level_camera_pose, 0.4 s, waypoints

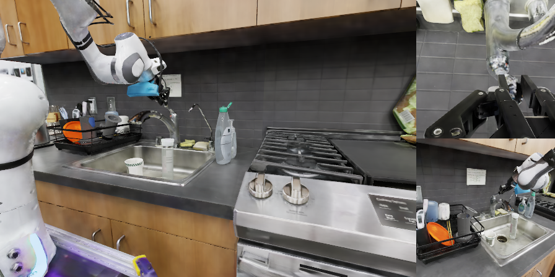R -216 34 1008, 22 70 68, -96 1 30, 24. Camera 275, 0 21 98, 100 1 0
R446509502522570568404501530024

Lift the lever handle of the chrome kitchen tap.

R449502510522570568404501530000
